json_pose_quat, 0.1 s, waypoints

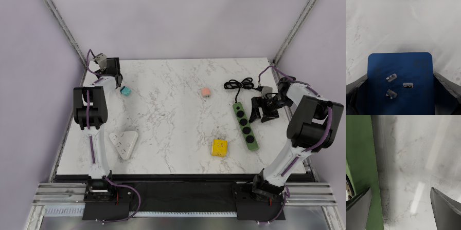R 330 -366 39, 17 35 -92, 18 -93 -32, 70. L 592 403 42, 62 59 -52, 69 -73 -1, 61. Camera -111 15 855, 50 3 -87, 1 -100 -3
{"right": {"position": [0.330, -0.366, 0.039], "rotation": [0.169, -0.978, -0.074, -0.099], "gripper": 0.070}, "left": {"position": [0.592, 0.403, 0.042], "rotation": [0.186, -0.810, -0.320, -0.454], "gripper": 0.061}}

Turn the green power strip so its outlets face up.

{"right": {"position": [0.336, -0.378, 0.039], "rotation": [0.080, -0.987, -0.077, -0.118], "gripper": 0.079}, "left": {"position": [0.593, 0.403, 0.042], "rotation": [0.188, -0.811, -0.316, -0.454], "gripper": 0.021}}
